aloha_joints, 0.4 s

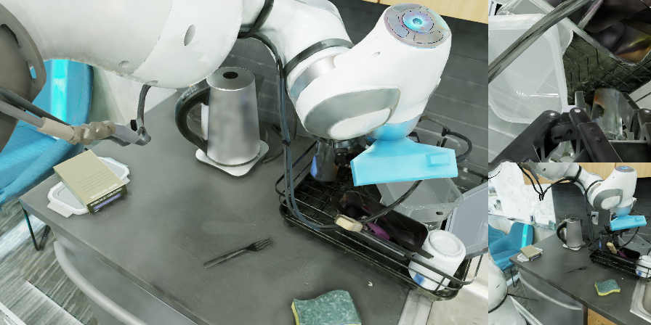R joints -10 4 -18 -118 25 139 -76, 581 -264 223, 38 7 -92, -48 87 -13, 40. Camera 14 -340 695, 64 38 -66, 51 -86 0
[-0.175, 0.076, -0.321, -2.067, 0.432, 2.425, -1.325, 0.45]

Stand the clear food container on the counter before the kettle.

[-0.196, 0.184, -0.310, -1.996, 0.535, 2.510, -1.550, 0.45]
